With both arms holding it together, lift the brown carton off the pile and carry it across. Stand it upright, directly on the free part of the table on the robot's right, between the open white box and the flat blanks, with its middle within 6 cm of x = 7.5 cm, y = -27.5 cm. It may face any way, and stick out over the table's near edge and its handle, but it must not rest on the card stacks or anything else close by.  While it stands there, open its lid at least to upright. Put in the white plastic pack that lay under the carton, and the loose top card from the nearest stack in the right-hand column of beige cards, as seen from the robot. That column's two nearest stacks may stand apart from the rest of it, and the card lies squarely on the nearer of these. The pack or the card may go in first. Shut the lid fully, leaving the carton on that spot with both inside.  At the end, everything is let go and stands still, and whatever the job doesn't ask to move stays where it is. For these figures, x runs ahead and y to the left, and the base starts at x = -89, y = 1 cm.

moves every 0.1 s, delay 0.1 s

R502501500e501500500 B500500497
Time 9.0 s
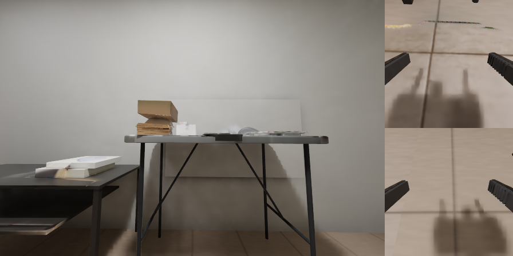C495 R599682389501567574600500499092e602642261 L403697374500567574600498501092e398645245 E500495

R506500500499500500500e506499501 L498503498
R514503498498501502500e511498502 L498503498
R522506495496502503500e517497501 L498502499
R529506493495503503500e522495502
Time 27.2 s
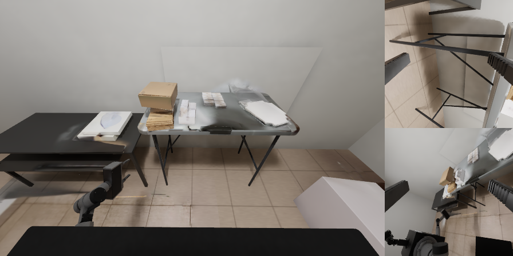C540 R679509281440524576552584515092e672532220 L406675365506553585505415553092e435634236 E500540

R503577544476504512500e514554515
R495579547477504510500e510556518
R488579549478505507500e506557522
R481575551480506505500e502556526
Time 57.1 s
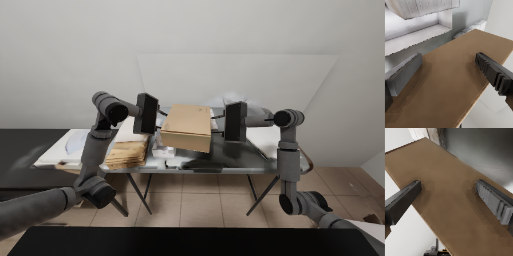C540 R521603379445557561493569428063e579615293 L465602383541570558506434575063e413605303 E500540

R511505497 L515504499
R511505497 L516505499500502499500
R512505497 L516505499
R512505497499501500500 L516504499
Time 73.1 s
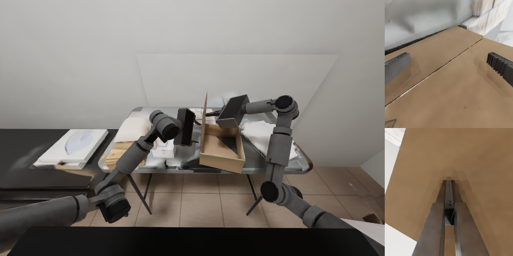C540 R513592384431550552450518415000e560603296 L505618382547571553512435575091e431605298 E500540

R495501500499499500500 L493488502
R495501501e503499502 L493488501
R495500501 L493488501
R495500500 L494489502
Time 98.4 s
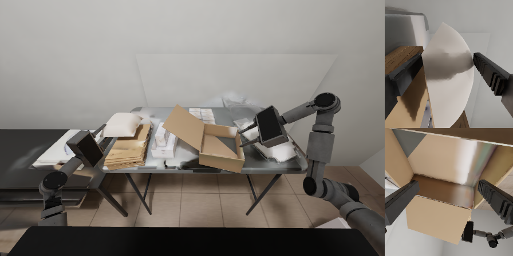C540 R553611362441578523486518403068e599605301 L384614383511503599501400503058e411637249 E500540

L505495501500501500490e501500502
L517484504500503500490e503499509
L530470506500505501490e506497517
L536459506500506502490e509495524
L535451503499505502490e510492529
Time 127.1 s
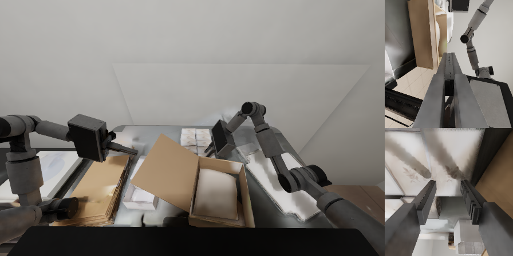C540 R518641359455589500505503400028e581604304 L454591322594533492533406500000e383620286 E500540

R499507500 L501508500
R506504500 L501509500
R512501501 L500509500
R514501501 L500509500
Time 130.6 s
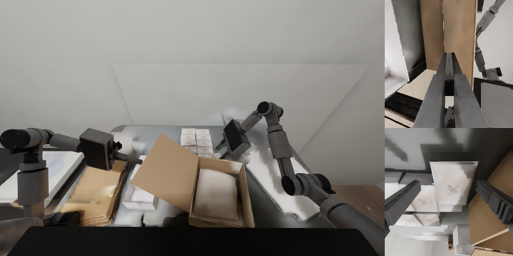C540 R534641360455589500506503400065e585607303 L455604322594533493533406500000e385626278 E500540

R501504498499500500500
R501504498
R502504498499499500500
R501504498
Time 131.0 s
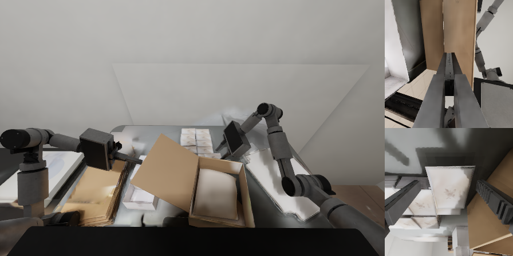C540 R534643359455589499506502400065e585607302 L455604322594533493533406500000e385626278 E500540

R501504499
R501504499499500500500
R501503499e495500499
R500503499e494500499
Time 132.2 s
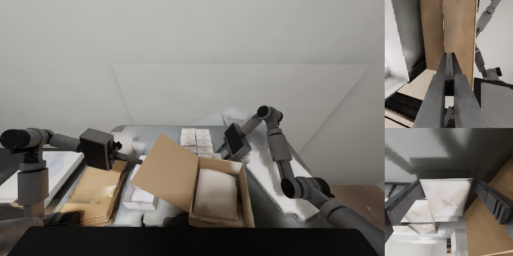C540 R535646358455589497506500400059e584609301 L455604322594533493533406500000e385626278 E500540

R500501500500500500495
R500501500500500500495
R500500500500500500495
R500500500500500500495
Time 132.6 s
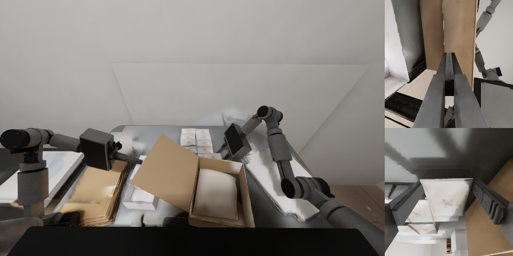C540 R535646358455589497506500400054e584609301 L455604322594533493533406500000e385626278 E500540

R500500500500500500495
R500500500500500500495
R500500500500500500495
R500500500500500500495
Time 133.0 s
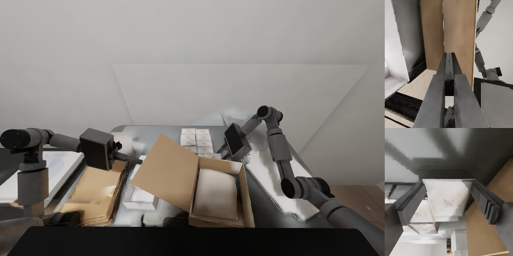C540 R535646358455589497506500400048e584609301 L455604322594533493533406500000e385626278 E500540

R500500500500500500495
R500501500500500500495
R500501500500500500495
R500500500500500500508
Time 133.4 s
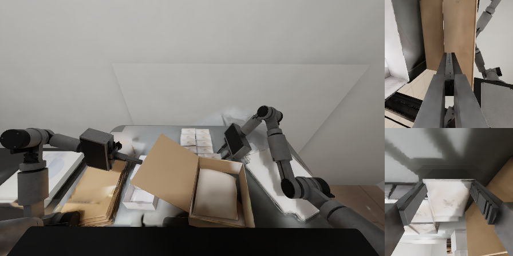C540 R535646358455589497506500400047e584609301 L455604322594533493533406500000e385626278 E500540

hold
hold
hold
R501494500
R501488500
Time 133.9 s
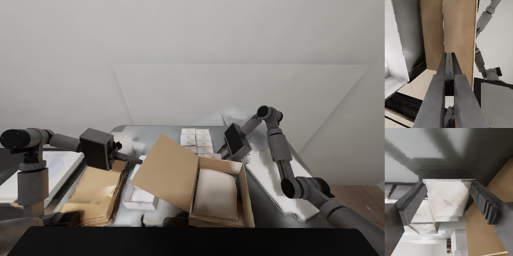C540 R536646358455589497507500400047e584608302 L455604322594533493533406500000e385626278 E500540

R501486501
R501486501
R501486500
R501486500
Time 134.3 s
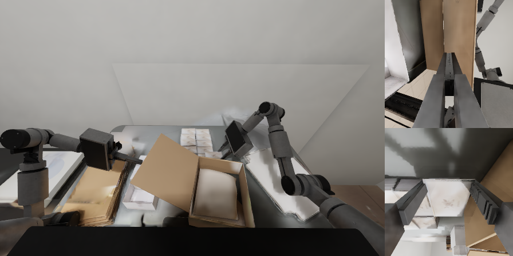C540 R536640358455589497507500400047e584606303 L455604322594533493533406500000e385626278 E500540

R501486500
R501488500
R501494500
hold
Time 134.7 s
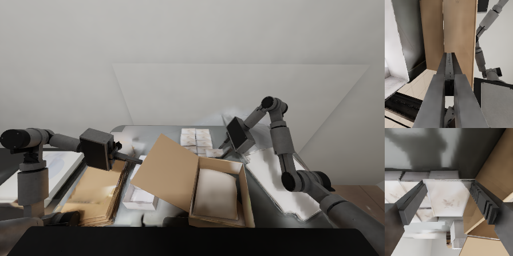C540 R537636358455589497507500400047e584604305 L455604322594533493533406500000e385626278 E500540

hold
hold
R500498500e501499501
R501493500501503501500e504502500
R503487499502507503500e509506497
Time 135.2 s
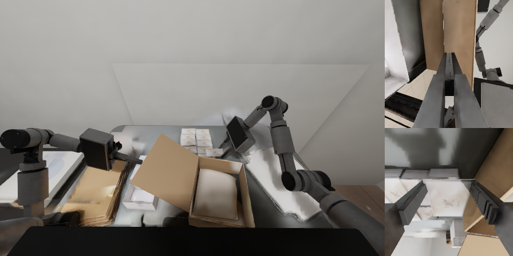C540 R536634358454589497506500400047e585604305 L455604322594533493533406500000e385626278 E500540

R505483496503509504500e514509496
R506480491503510504500e517511494
R506478484503510504500e519512493
R505480476503509504500e521514491
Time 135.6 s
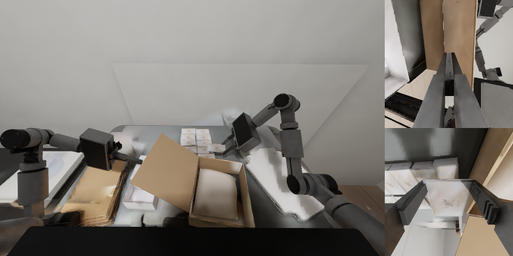C540 R538625356450586508492505400047e590607303 L455604322594533493533406500000e385626278 E500540

R504484468503508504500e523514489
R504489462502506503500e523514488
R504495457501504501500e522512489
R504501454500502499500e521510489
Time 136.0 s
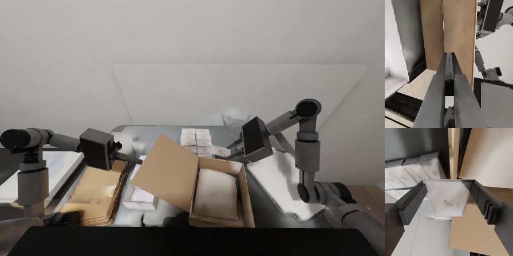C540 R539619342447583517480507402047e599613299 L455604322594533493533406500000e385626278 E500540

R505505455499501498500e518509489
R505507461e515508490
R505507470499500499500e512506492
R503505482e507503496
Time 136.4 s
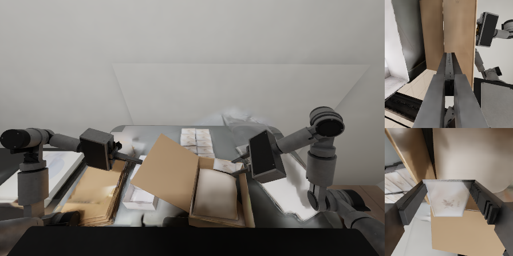C540 R541620324448584517478506403047e606616295 L455604322594533493533406500000e385626278 E500540

R501502493e502501499
hold
hold
hold
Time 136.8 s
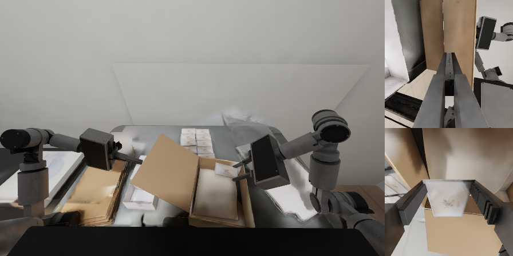C540 R542621321449584516478506403047e608618293 L455604322594533493533406500000e385626278 E500540

hold
R500506500
R500512500
R500515500e491514487
R501515499e488515486
R499515498
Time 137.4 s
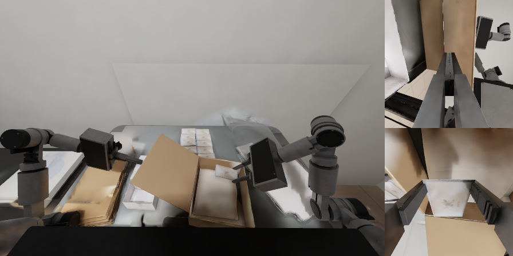C540 R542626321449584517478506403047e607621289 L455604322594533493533406500000e385626278 E500540

R500514499
R500512500
R500507500500500499521e494506494
R500502500500500499521e492503498
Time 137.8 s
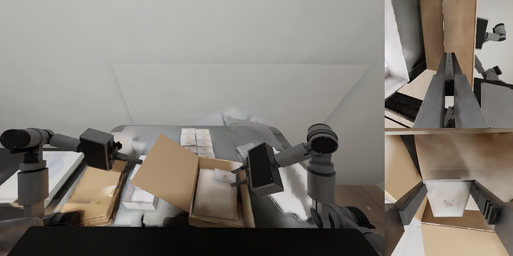C540 R542631321449585516478506403052e607625285 L455604322594533493533406500000e385626278 E500540

R499500499500500500513
hold
hold
hold
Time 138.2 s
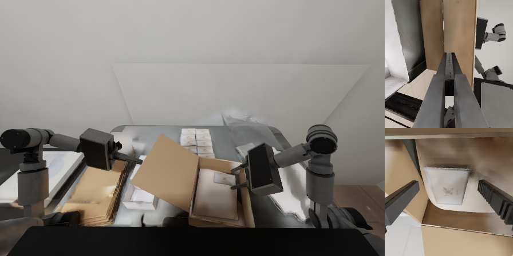C540 R542632321450585517478506403068e605625285 L455604322594533493533406500000e385626278 E500540

hold
R500494501
R500488501
R500486501
R500486500e485494510
R500486500e484494510
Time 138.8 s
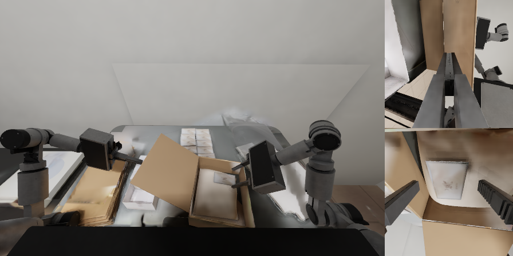C540 R542627320450585516478505403068e603623288 L455604322594533493533406500000e385626278 E500540

R499486500
R500486501
R500488501
R500493500
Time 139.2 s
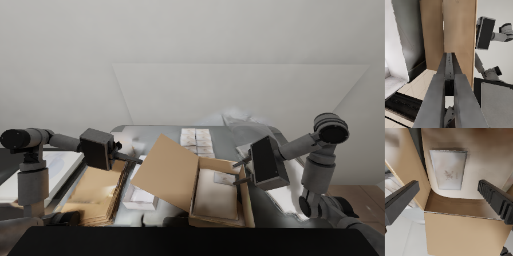C540 R542621321450585516478505403068e599620292 L455604322594533493533406500000e385626278 E500540

hold
hold
hold
R504499499 L506501500
R508498498 L512502500
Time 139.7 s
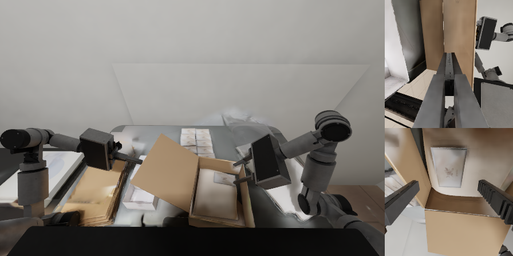C540 R542621321450585516478505403068e598619293 L455605322594533493533406500000e386626278 E500540

R510498498 L515502499
R510498498 L515502499
R508499499 L511502500
R508499498 L514503500
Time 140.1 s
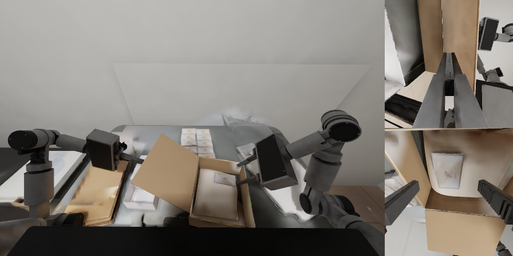C540 R546620320449585516478505403068e600619293 L460605322594533493534406500000e388627278 E500540

R509498498 L517503500
R510497498 L520504500
R510497498 L526504500
R507498498 L528505500
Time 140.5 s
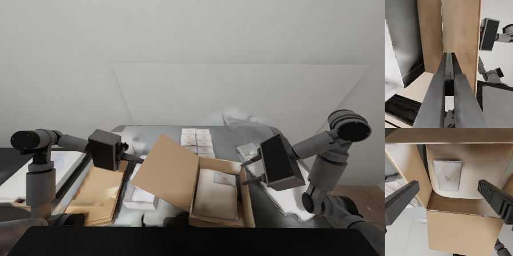C540 R550618318449585516478505403068e602618293 L461606322594534492534406500000e389627279 E500540

R508499498 L534501499
R510498498 L539498498
R511497498 L544495497 B500500505
R511497498 L549492496 B500500506
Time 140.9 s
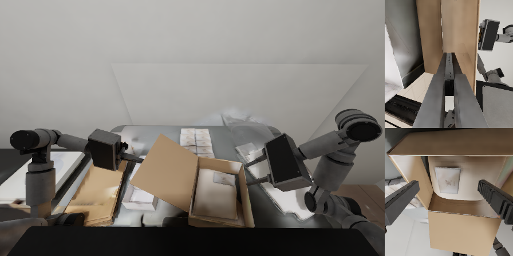C540 R554617318449585516478505403068e604618293 L461605322594534493534406500000e389627279 E500540

R510498498 L551489496499500500500 B500500507
R510498498 L548486495 B500500507
R500500500 L500500500500500500500 B500500500
R500500500 L500500500500500500500 B500500500
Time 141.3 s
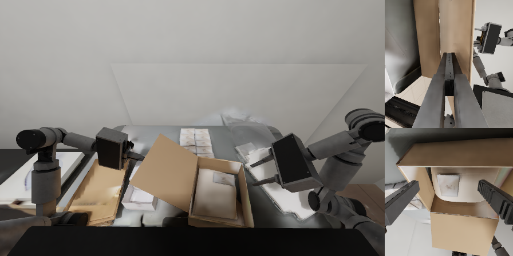C540 R557617317450585516478505403068e606617293 L472603322594535493535406502000e391627280 E500540

R503500499 L479508503
L492502500
L499499500
L501498500
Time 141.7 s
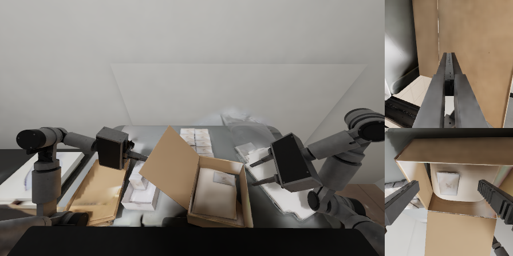C540 R557617317449585516478505403068e606617293 L467604323593535494535406501000e392627280 E500540

L501498500
L500498499
L500498499
L496502500
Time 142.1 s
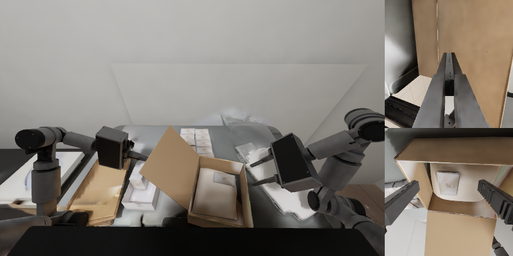C540 R557617317449585516478505403068e606617293 L467603322593535494535406501000e391627281 E500540

L496502501
L498501500
hold
hold
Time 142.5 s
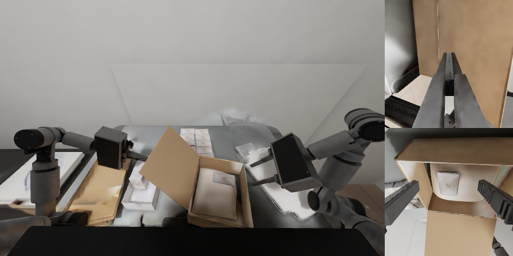C540 R557617317449585516478505403068e606617293 L466603322593535494535406501000e390626281 E500540

L502499501e496498501
L507494501502502500500e485493505
L512489501503505499500e472485509
L514489498503506500500e456476511
L515493500502504500500e453471510
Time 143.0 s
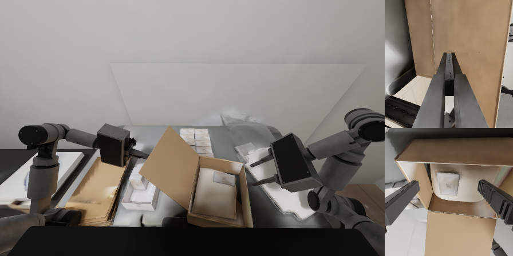C540 R557617317449585516478505403068e606617293 L471600322593535490534406497000e381621283 E500540

L514498501500503500500e458470508
L510503502498501501500e464471506
L505505503497499501500e472476503
L502504503e482485501
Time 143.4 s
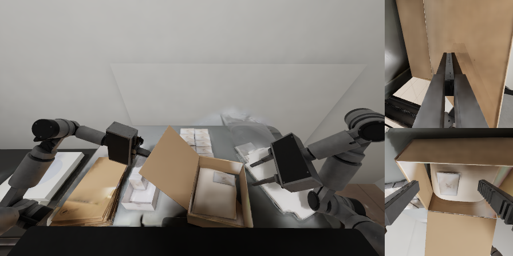C540 R557617317449585516478505403068e606617293 L475600323593535487535406498000e368612286 E500540

L501502502e493494500
hold
hold
hold
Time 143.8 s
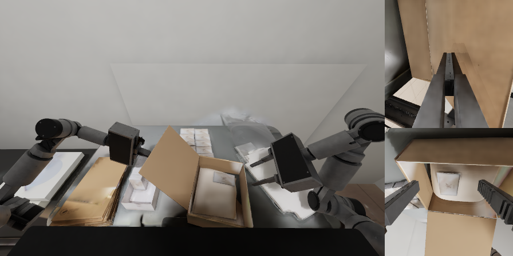C540 R557617317449585516478505403068e606617293 L475601323593535487535406499000e364608286 E500540

hold
R503499500 L505497498500499500500
R507498499 L510496496
R509498498 L513496496500499501500
R509498498 L513495496
R508498498e516497499 L513495496500498501500
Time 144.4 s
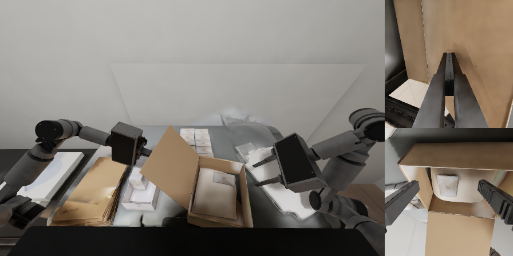C540 R560616316449585516478505403068e608616293 L480599322593536489536407500000e365608288 E500540

R508498498e519496499 L513496496
R509498498 L512496496
R506499499 L508497497
R506499499 L509499498501499501500
